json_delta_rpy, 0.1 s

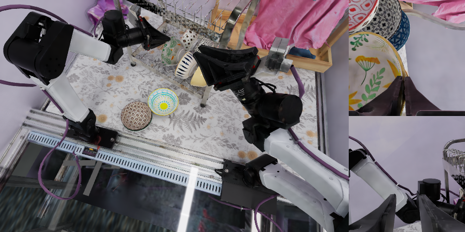R 169 -47 386, 30 76 58, 95 -28 -13, 24. L 394 113 183, 65 -75 -12, -11 -25 96, 3. Camera -135 -64 705, 39 11 -91, 26 -96 0

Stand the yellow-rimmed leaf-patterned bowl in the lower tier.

{"right": {"grip": 0.26}, "left": {"grip": 0.00}}
